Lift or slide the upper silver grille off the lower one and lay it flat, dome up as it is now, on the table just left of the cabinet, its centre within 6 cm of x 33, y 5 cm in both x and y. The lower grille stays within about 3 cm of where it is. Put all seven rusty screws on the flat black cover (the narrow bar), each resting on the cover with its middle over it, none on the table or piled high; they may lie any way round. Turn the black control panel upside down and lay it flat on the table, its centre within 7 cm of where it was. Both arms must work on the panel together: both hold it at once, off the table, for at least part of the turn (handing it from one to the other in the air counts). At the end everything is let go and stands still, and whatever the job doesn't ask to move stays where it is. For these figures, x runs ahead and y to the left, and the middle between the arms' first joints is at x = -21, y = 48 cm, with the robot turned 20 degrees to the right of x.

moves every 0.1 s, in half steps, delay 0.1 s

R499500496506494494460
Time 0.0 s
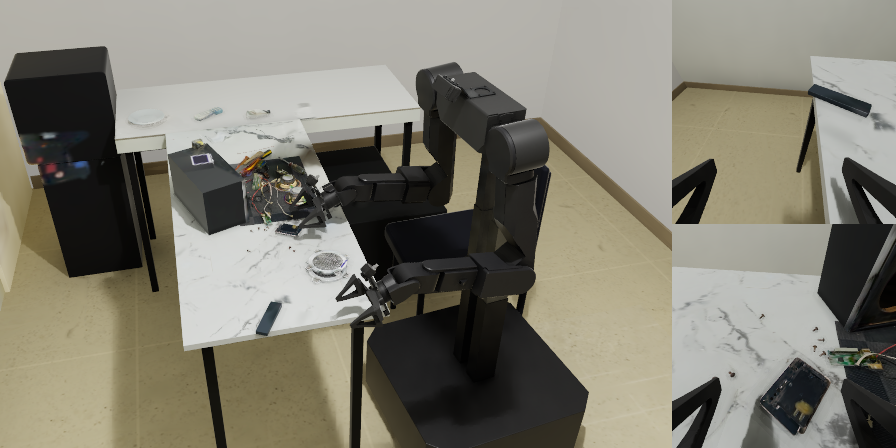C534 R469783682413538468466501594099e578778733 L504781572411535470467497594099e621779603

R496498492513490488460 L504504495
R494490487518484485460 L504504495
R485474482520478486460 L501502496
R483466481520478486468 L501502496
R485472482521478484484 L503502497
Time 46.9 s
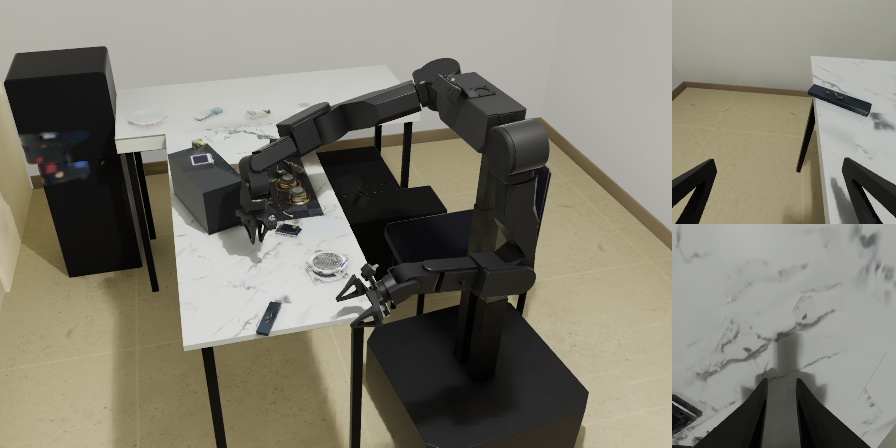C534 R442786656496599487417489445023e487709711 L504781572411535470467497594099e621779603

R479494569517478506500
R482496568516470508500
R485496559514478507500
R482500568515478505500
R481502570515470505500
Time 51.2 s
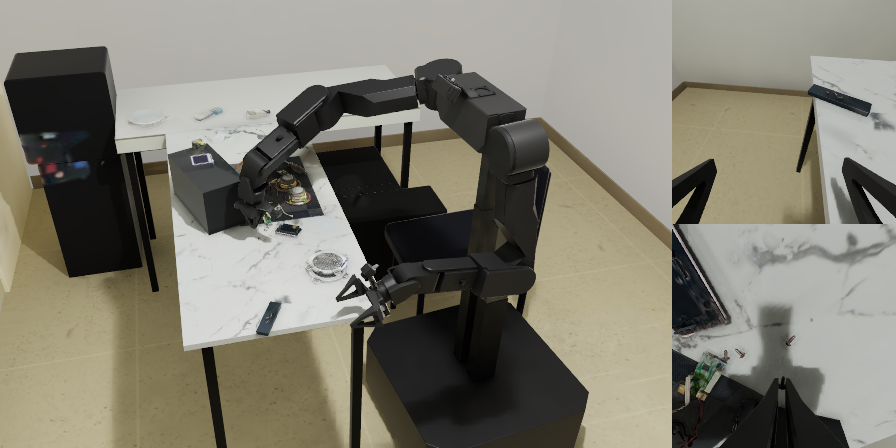C534 R438789679493600505437500423005e486700714 L504781572411535470467497594099e621779603

R506482436484524498495
R517500434483522494495
R521504435483530494495
R514498443483524494495
R517496436481524493495
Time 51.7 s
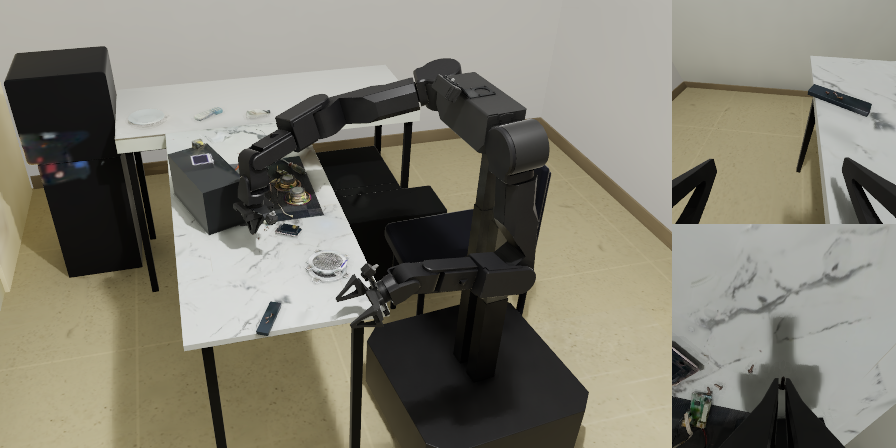C534 R439785664492600496421492439005e487705712 L504781572411535470467497594099e621779603

R514494433483532494495
R515498441481524493495e504518489
R518500438484522492495e505516487
R511496446491528497495
R514494443483522494495
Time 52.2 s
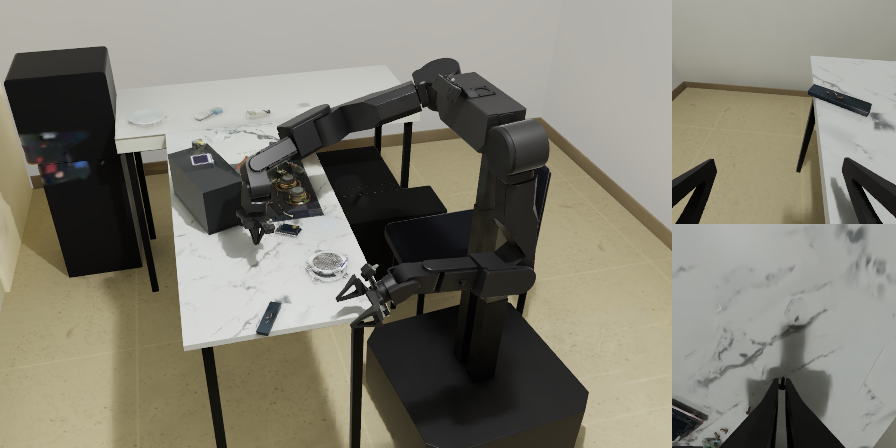C534 R442785651493599489410488459005e488712709 L504781572411535470467497594099e621779603

R523500436483520494495
R515494433483528494495
R520490439483518494495
R523490430483518494495
R521488425480528495495
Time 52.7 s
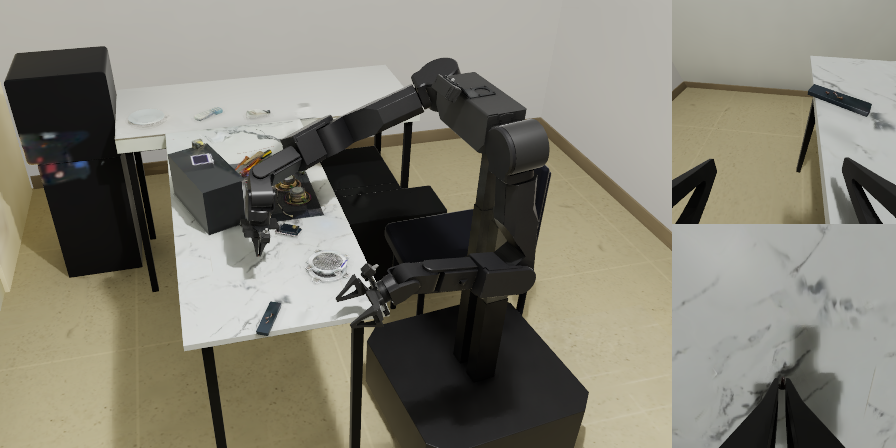C534 R445786638491598481403488479005e490719705 L504781572411535470467497594099e621779603

R520490439485518495495
R529492432483516494495
R517486428480528495495
R522488440483518494495
R525490435484518492495
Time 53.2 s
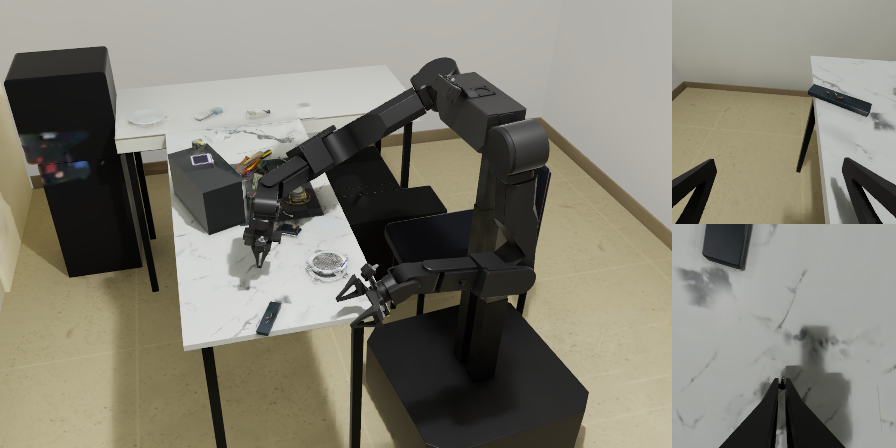C534 R448786624487596474401487502005e493725701 L504781572411535470467497594099e621779603

R519488428481528493495
R519488441485518495495
R527492435485516495495
R518488432483528494495
R518490445485520495495
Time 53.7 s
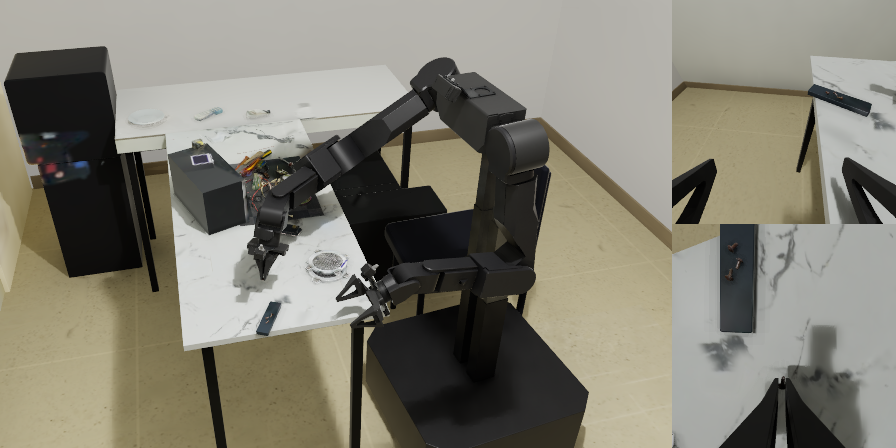C534 R451786610483593468403490524005e497730693 L504781572411535470467497594099e621779603

R525492437485518495495
R513494439485526495495
R512496449489518496495
R514510456491516497495
R501522473492518497495
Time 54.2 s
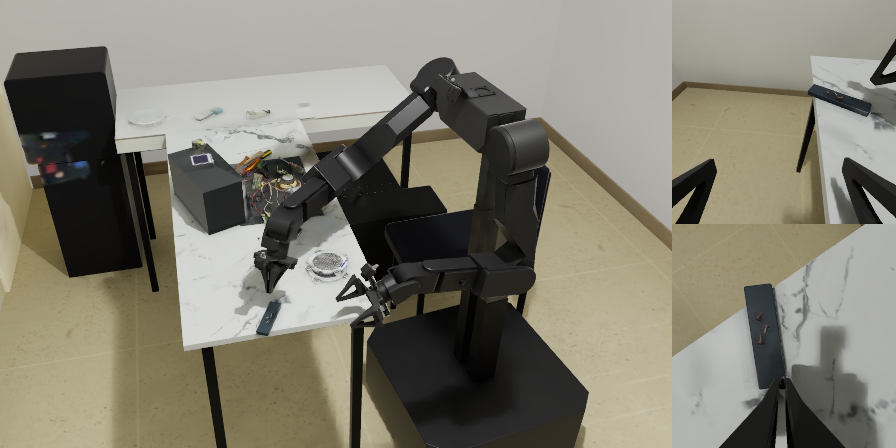C534 R456785595479589461409496541005e501733684 L504781572411535470467497594099e621779603

R502530482496516494495
R504524482498514495495
R501512485497510497495
R499512496497506497495
R494516504
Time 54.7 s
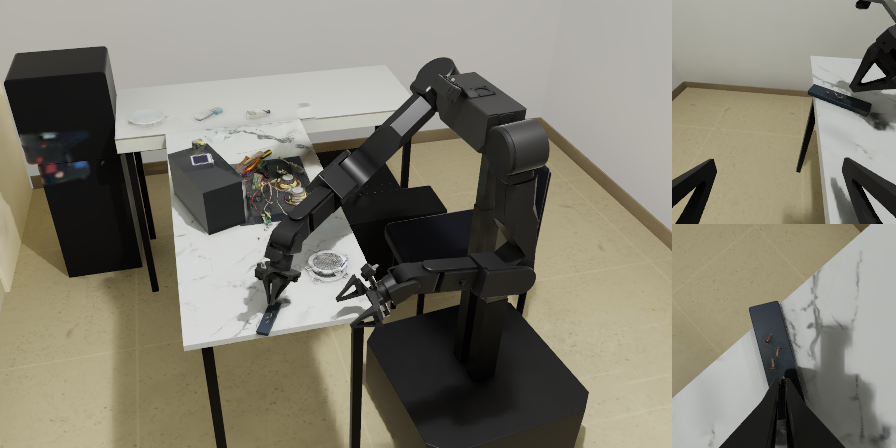C534 R457789589476588460413499549005e504734677 L504781572411535470467497594099e621779603

R493520508
R496520505
R499512502
R499510502
R499510502e494490498
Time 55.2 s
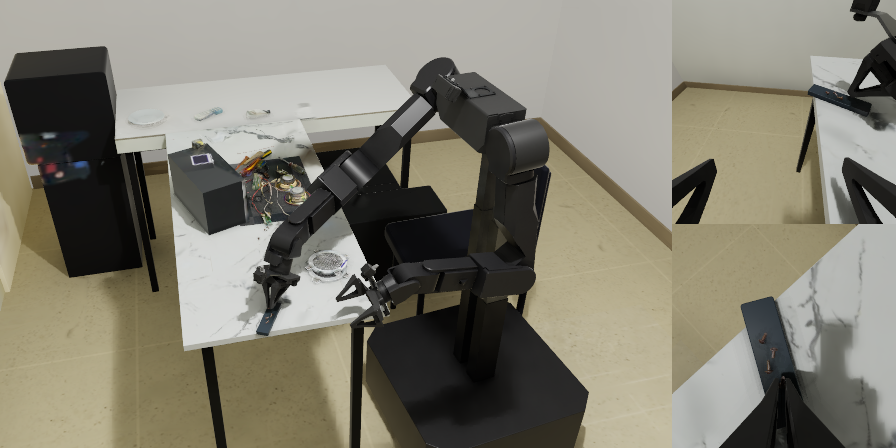C534 R457792590475588460414499551005e505734676 L504781572411535470467497594099e621779603

R499510504e494490498
R496502505
R487496508
R487494506
R489494507
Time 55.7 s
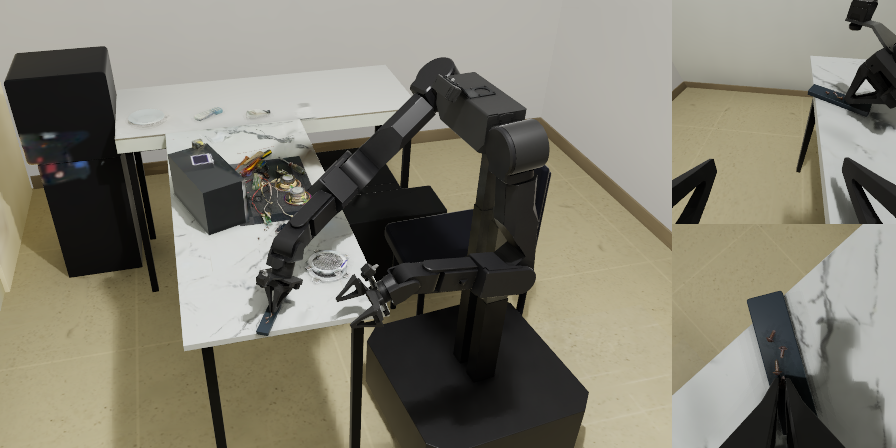C534 R458795589477589460413500550005e505733676 L504781572411535470467497594099e621779603

R490494505
R492494504
R492494504
R493494502
R493494502
